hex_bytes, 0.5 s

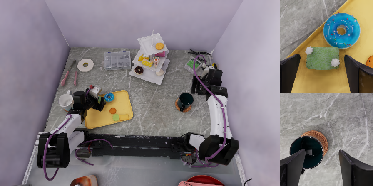R 348 799 440, 5 77 64, 100 1 -8, 63. L -251 933 432, 42 54 73, 86 1 -51, 79. Camera 972, 1 89 46, 100 -1 0

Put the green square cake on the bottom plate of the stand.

80080080080080080050A7FA8017F57FD7F57FC1F1
